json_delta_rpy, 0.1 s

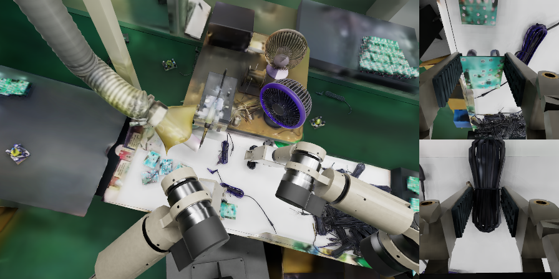R 499 -102 27, 23 3 -97, -32 -94 -11, 28. L 346 37 77, -12 -35 -93, 95 -31 0, 41. Camera 325 140 703, 35 -13 -93, -11 -99 10

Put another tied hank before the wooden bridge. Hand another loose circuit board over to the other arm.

{"right": {"position": {"x": -0.2, "y": 0.0, "z": -0.6}, "grip": 0.72}, "left": {"position": {"x": -0.5, "y": -0.5, "z": 0.1}, "rotation": {"roll": 0.1, "pitch": 0.0, "yaw": -0.4}, "grip": 0.00}}
